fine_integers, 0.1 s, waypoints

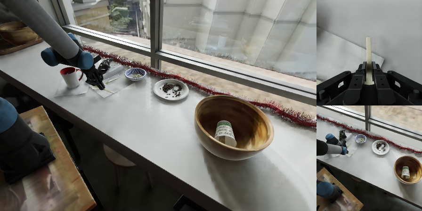R 413 231 57, 22 -39 -89, -86 -51 1, 10. Camera 145 -541 589, 51 54 -67, 74 -67 2
41309,23061,5674,24727,-13996,5819,1002

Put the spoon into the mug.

41238,23023,9110,26963,-13785,1670,46
